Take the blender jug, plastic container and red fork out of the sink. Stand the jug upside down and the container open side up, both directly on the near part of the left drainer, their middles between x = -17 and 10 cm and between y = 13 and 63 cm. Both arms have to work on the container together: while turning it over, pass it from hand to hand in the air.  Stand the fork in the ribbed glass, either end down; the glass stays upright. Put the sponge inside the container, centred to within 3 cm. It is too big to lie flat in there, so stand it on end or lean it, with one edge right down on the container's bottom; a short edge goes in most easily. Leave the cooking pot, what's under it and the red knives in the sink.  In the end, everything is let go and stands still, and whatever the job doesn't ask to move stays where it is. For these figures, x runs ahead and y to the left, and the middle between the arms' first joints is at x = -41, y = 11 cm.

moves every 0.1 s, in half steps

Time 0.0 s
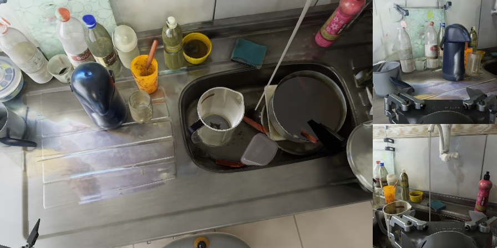C571 R613671294450528582585500552103e630686154 L394704261523523595597504476104e440712130

R478510514498494498460
R456520529495486493460
R439526537493482491460e549438530
R439526537493482491466e551426530
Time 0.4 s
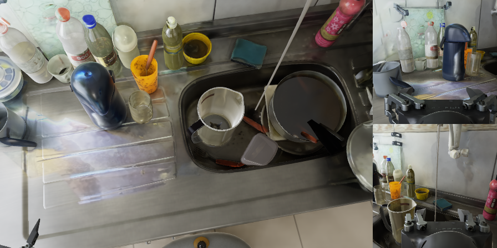C571 R604674300444532576580498559058e636681158 L394704261523523595597504476104e440712130

R440534535491482491477
R463520522494488495488
R465518522496488496500e529458531
R456524531495486493500e537448547
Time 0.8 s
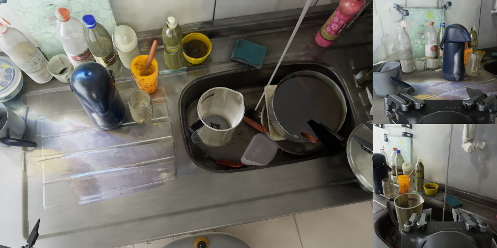C571 R595678306438537569574497567041e643672166 L394704261523523595597504476104e440712130

R441530538493482491500
R461520526494488495500
R463522526494488495500
R456526533493486493500e530462568
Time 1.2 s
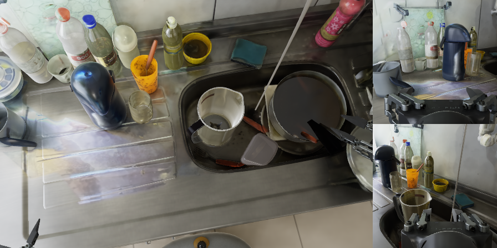C571 R587682311434542562567497574041e649667176 L394704261523523595597504476104e440712130

R443528538493482491500e533458584
R463520528495488493500
R463518528496488496500
R456524535495486493500
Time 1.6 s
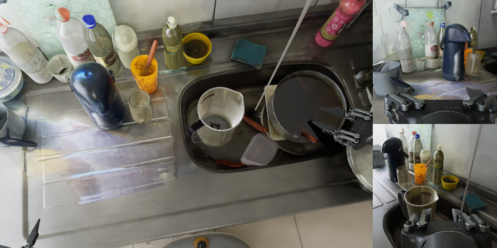C571 R576687318429548552558497582041e654661192 L394704261523523595597504476104e440712130

R445530540493482491500
R465520528495490493500
R463520528494490495500
R454526535495486493500
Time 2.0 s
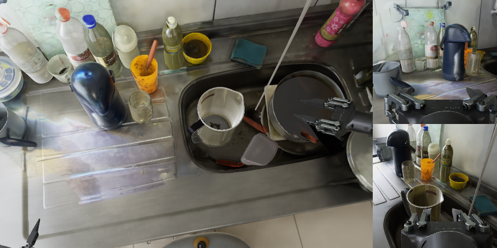C571 R566691324427553543549497587041e656658208 L394704261523523595597504476104e440712130

R443530538493482491500
R465522526495488493500
R465522528494488495500
R456526535493486493500
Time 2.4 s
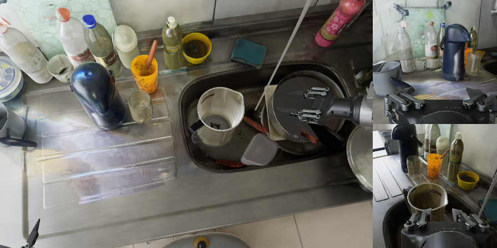C571 R558695329426557535541498591041e655655223 L394704261523523595597504476104e440712130

R443528540493482491500
R465520528495488493500
R466522530494490495500
R456526535495486493500
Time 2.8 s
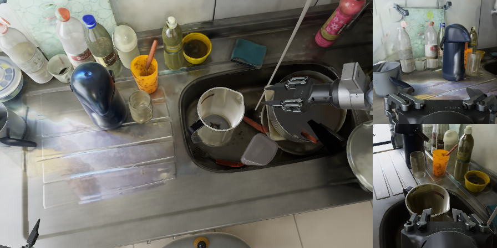C571 R549699336426562525532500595041e651653239 L394704261523523595597504476104e440712130

R443530538493482491500
R464520530495488493500
R466520532494490495500
R462524532495488493500
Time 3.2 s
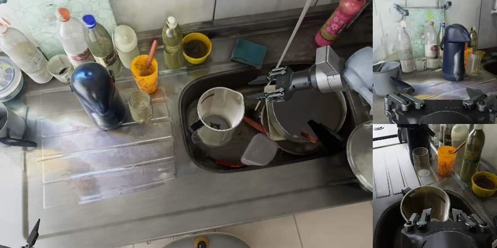C571 R539703342426566514521502598041e643651255 L394704261523523595597504476104e440712130

R458524529495488493500
R471518527496490496500
R486514520498494498500
R488512517498496498500
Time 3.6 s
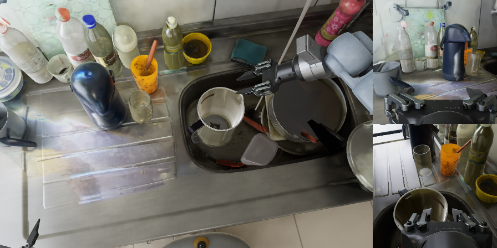C571 R532707347428569507513504599041e635650266 L394704261523523595597504476104e440712130

R486512513496496496500
R483510510496496496500e475486525
R489508511498496498500e480486520
R493504511
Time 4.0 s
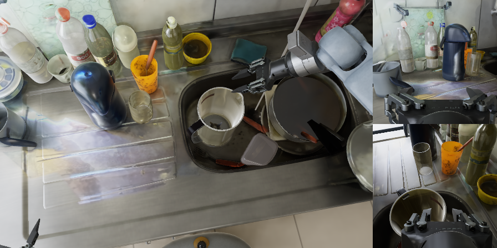C571 R529709348429570503510505599041e631649270 L394704261523523595597504476104e440712130

R493502509
R493502505498498498500
R493504505
R493506507498498498500
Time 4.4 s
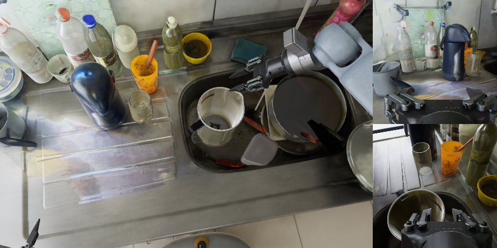C571 R527709349430571502509506599041e629648272 L394704261523523595597504476104e440712130

R495504506
R498502504
hold
hold
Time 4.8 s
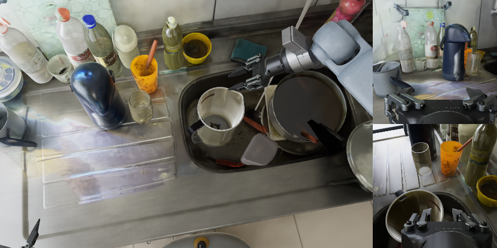C571 R527709350430571502509506599041e628648273 L394704261523523595597504476104e440712130

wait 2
R492516501
R484530502
R476542499
R478540499
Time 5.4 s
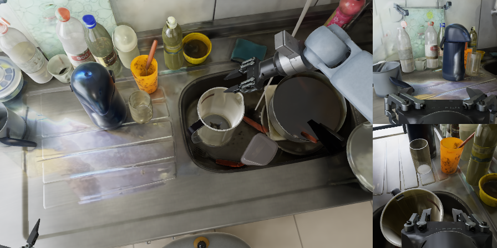C571 R524714350430571502509506599041e626650275 L394704261523523595597504476104e440712130

R482530500
R486524500
R488522503500498500500
R490520501
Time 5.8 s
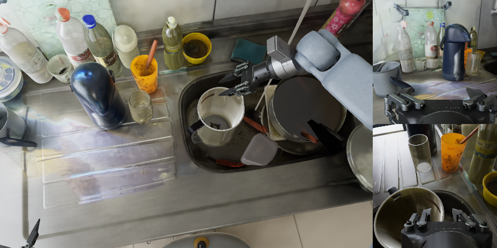C571 R521719350430571501508506599041e624652276 L394704261523523595597504476104e440712130

R494516501
R496512502
R496512502
R496510502
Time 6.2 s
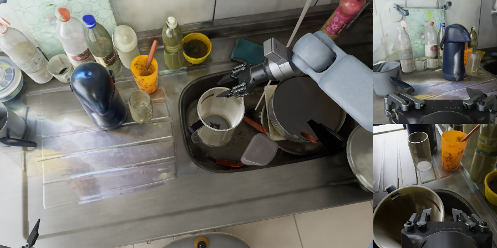C571 R519722350430571500507507600041e623653277 L394704261523523595597504476104e440712130

R496510502
R496510502
R496510502
R498506502
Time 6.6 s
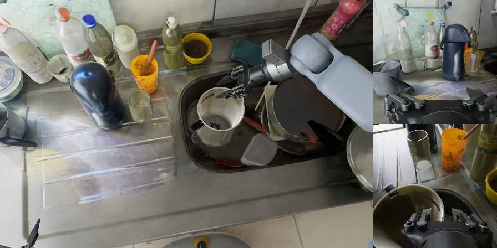C571 R519724350430571500507507600041e622653278 L394704261523523595597504476104e440712130

hold
hold
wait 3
R500502500500500500460
R500502500500500500460
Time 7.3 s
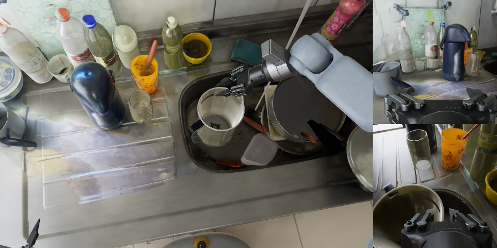C571 R519724351430571501508507600019e622654278 L394704261523523595597504476104e440712130

R500500500500500500471
R500500500500500500491
R498498498500500502495
R498498498500500502495
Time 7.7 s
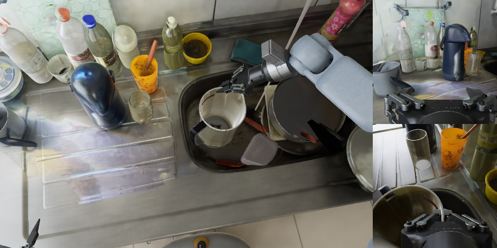C571 R519724351430571501508506599006e622654278 L394704261523523595597504476104e440712130

R500500498500500500495
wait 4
R500480500 L518490518498500500460
R500462500 L536480536496500500460
R500444502502502502495 L553472548496502500460
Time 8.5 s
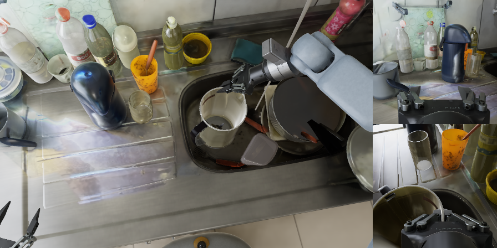C571 R519721350431572500508507599006e623652277 L398702265522525594597503476070e438712130

R502438504502504502495 L555472551496502500460e466478498
R502440504502506502495 L557470551496504500464e457468493
R504442502504510502495 L557478547494504499477
R508446501504514502495 L555476549494502499491
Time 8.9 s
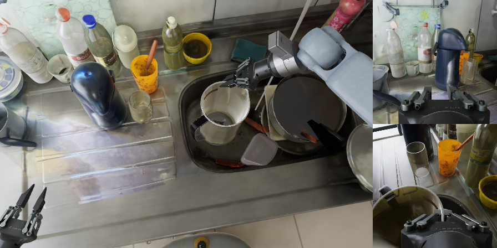C571 R521712350431572505515507599006e626649274 L408697275523528593597501476030e430709131

R510448497502514502495 L555470551496502500500e444474512
R504460498502508502495e514472483 L542476535e452458496
R508462499502512502495e516470480 L541488531494502499500
R516462500502520500495 L544482539494502497500
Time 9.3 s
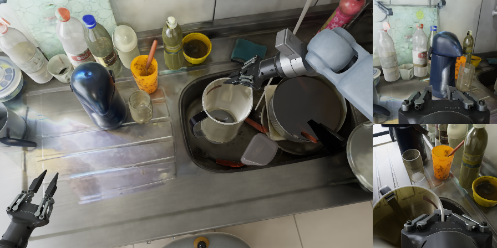C571 R524706350432572513525507597006e630645270 L416693283524530592597498476029e421704134

R521458496502522502495 L555470549496504500500e423446521
R509466495502512502495 L539482533e439438507
R508464497502514502495e517474476 L541488531496502502500
R512460499502520502495e520468468 L544482541496500500500
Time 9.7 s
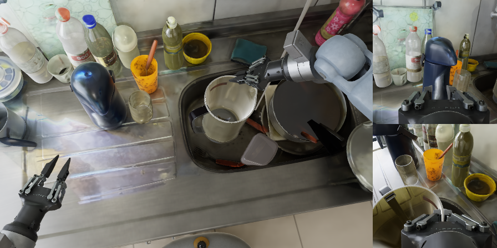C571 R527701349433572521538507592006e635643264 L424688291524532592597497475029e408695139

R521456496504522500495 L557476547496502500500e424444550
R511470495502514500495 L539486531e444444530
R507466493502514500495 L541494529498504500500
R511458495502520502495e512456467 L550494538500502498500
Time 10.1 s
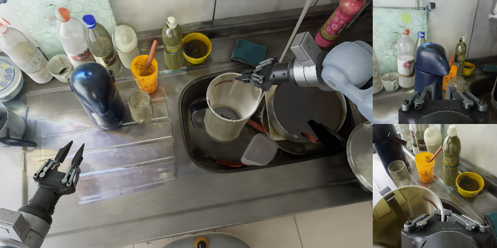C571 R530696348437572530550507586006e638639259 L433685299525533591597496475029e397685147

R519454494504524502495 L563492544502504498500
R512468497504514500495 L541494525e464444530
R509470495502514500495e503462476 L542502521504502496500e469440523
R513466495502520500495e501452470 L553512528508502497500
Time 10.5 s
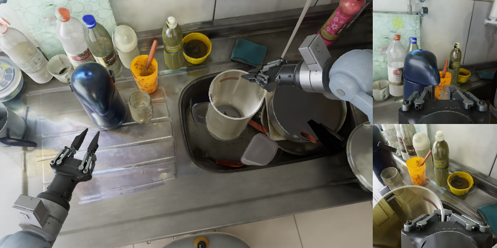C571 R533692348441572537560508580006e640633253 L441683305526530592596495474029e390677154

R513454493504522498495 L571518532509504495500
R506466497504514500495 L546512521504504496500
R507468495502514500495 L546514519504504496500
R515466496502520502495e501466472 L555512528509502495500
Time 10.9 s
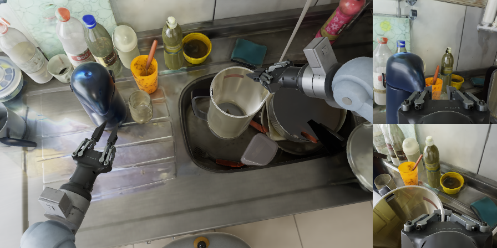C571 R536686346448572546572507569006e641626248 L453685312529522593596493471029e383667166

R513454493504522500495 L567522530509504495500
R509466495504516500495 L548516518506504499500
R507470495502514500495 L544518519504502498500
R511468495502518500495e491456475 L553514528509502495500
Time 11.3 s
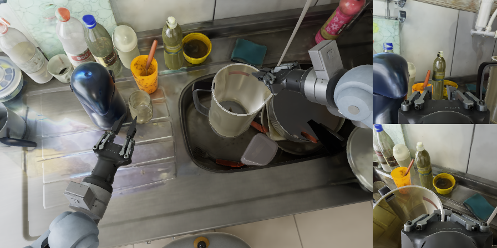C571 R538681344454572552579507561006e641623244 L462687316531516594595493470029e379657181

R511458495504520500495e486444468 L567522530509504495500
R508466499504514498495 L544520519
R506474501504510500495 L547520515504502498500
R508476499502512500495 L556516521508502497500
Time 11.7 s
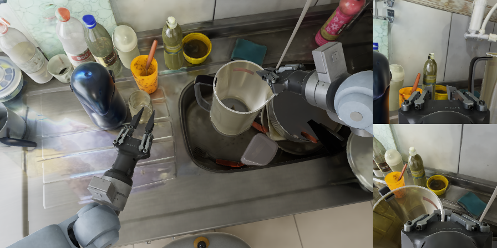C571 R541677343461572557586507551006e639615240 L475690322533509594594492468029e380646206

R506470499502514500495e481452474 L570522520508504497500
R504474502504510500495e477448475 L545516515
R504480504504504500495 L545516511502502496500
R502490504 L551512512506500497500e524530571
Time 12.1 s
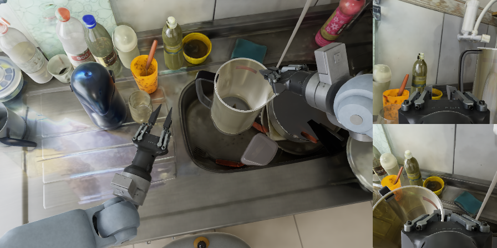C571 R542674342464572559588506546006e636608237 L486692325534504594594491466029e385645225

R500490504e487474488 L555514508506502497500e524540567
R499488506e482468484 L541516507
R501486506 L525508507
R500492504 L522504505502502498500e506528517
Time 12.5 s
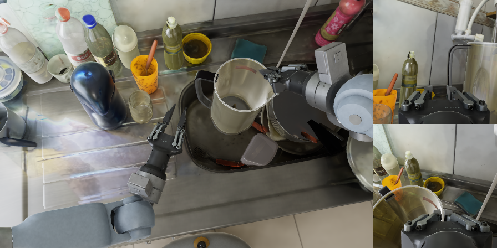C571 R541674342464572559588506546006e634605236 L494694326536501593593491465029e390650236

R500494504e482472486 L520504504e505536513
R500496504e476462483 L518510504
R504496502 L516504504502500498500
L514502504
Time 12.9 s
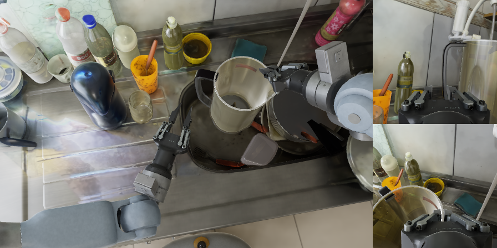C571 R541673343464571560588506546006e633602234 L497695326536500593593490464029e391655238

L512504503e504528504
Re476466485 L512502503e500530500
Re472462485 L506506503
L508502503502500500500
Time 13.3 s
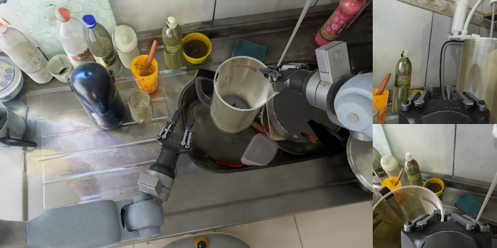C571 R541673343464571560588506546006e629598233 L499696327536499593593490464029e391659239

L508502503
L504502502
Re485480492
Re485482492
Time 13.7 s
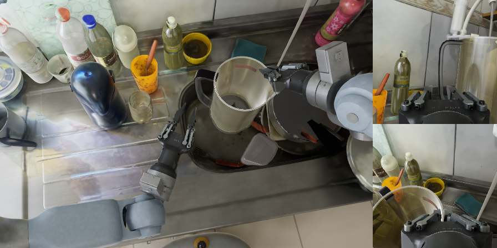C571 R541673343463571560588507546006e629597232 L500696327536499593593490464029e392659240

hold
hold
hold
L509506509500498498500
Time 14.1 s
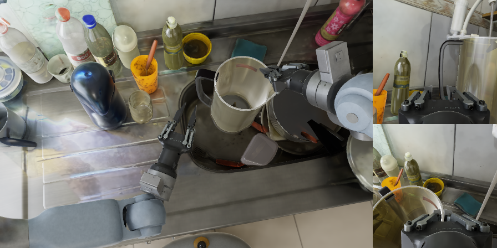C571 R542673343464571560588506546006e628596232 L500696328536498593593490464029e393660241

L518510518500494496500
L523512529498494496500
L524512537
L517506546
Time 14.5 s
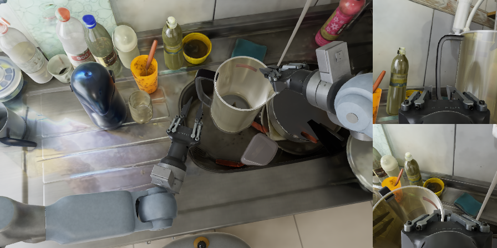C571 R542673343464571560588507546006e628596232 L505698334533498594594488467029e398662248

L515504546
L508500533
L507498525
L507498525
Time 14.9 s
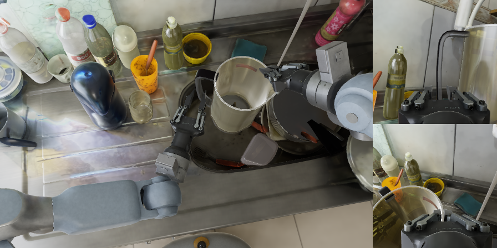C571 R541673343464571560588507546006e628596232 L506699339533499595594488467029e401662251

L507498523
L506498519
L503500512
L503498510
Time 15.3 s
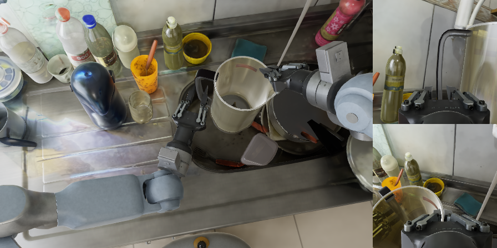C571 R541673343464571560588507546006e628596232 L508699343533498595594488467029e403662253

L503500510
L505498511
L505498511
L505498511
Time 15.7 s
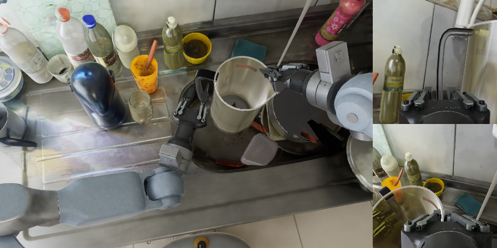C571 R541673343464571560588507546006e628596232 L508698345533498595594488467029e404662254

L503498508
L502498504
hold
hold
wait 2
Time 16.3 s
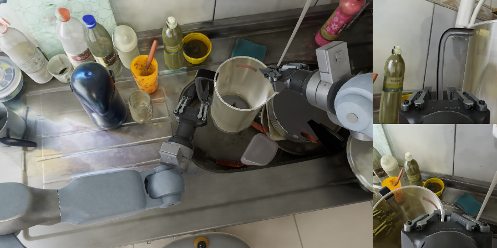C571 R541673343464571560588507546006e628596232 L509698346533498595594488467029e404662255

L500500500500500500471
L500500500500500500471
L500500500500500500482
L500500500500498500490
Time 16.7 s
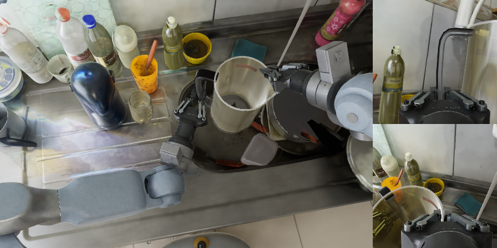C571 R541673343463571560588507546006e628596232 L509698346533498595594488467011e404662255

L500500500500498500490
L500500500500500500490
hold
hold
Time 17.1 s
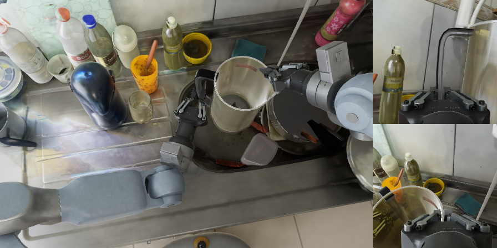C571 R541673343463571560588507546006e628596232 L509698346532498595594488468011e404662255

hold
hold
R500498500500500500540
R500494498500500500540
R505480493500498500540
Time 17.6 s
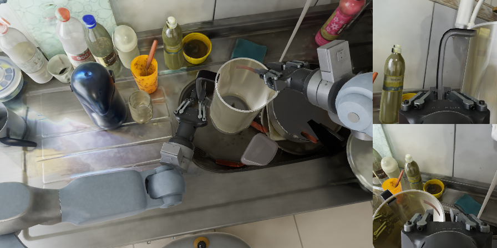C571 R541671343463571560588507546038e628595230 L509699346532499595594488468011e404663255

R510466487500496498540e490480469 L500494502
R524462485502490496540e499486456 L500494502
R539468480503486494540 L500496500
R551496476501478494532 L500496500
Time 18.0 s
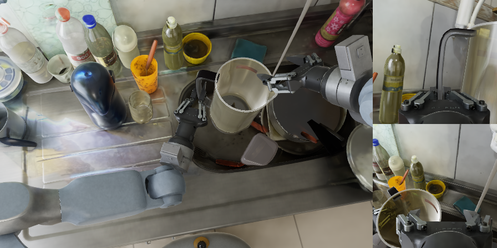C571 R546664339460571558583502555090e630596223 L509699346532499595594488468011e404662255

R558514472503468492519e542536467 L500496500
R564532471501466492508e534532468 L501490488502506502490
R565532473503466492500 L503486476504512504490
R540522486500482496500 L502492480504508504490
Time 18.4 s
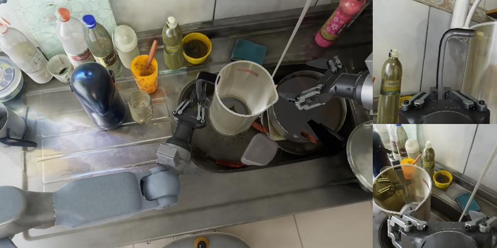C571 R557668333452572549568496573103e638603218 L509697344536497593593490464011e402661253

R538522484500482496500e496494483 L506488466503514506490
R549530473503468492500e492486481 L510476449507524509490e456486449
R548526485501482494500 L504482462505518507490e467494458
R535526490501484494500 L505482460503518506490
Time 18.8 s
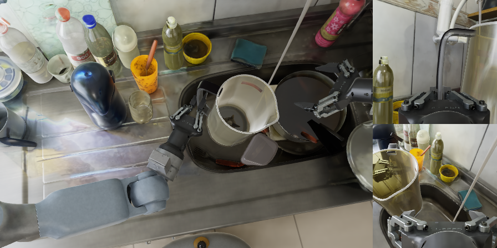C571 R564672330447573543556493582103e638603215 L510693337547496588588495453011e396659245

R530534481503472490500e499498506 L510470445507526509490
R530532487499480494500e497498508 L505476456505520507490
R519538488499480490500 L505480454505520509490
R512546487502474486500 L509474443507526511490
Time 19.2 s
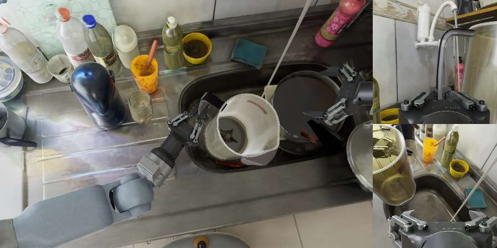C571 R569677327445576535540487591103e638603217 L512688328561495579579503439011e390654236

R505540489499480490500 L503478456505520507490
R499542492499480488500 L505478456505520507490
R495552489500474484500 L507474442507526511490
R495544489497480488500 L503478456505520509490
